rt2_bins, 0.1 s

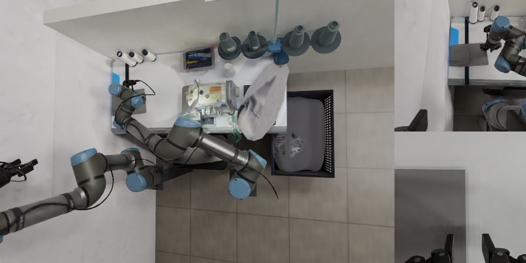R 532 365 213, 0 0 -100, 11 -99 0, 35. L 165 522 885, 41 3 -91, 2 -100 -3, 87. Camera 255 -460 1666, 4 29 -96, 0 -96 -29

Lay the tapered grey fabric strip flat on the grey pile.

0 128 129 126 128 128 128 152 128 128 128 128 128 128 1
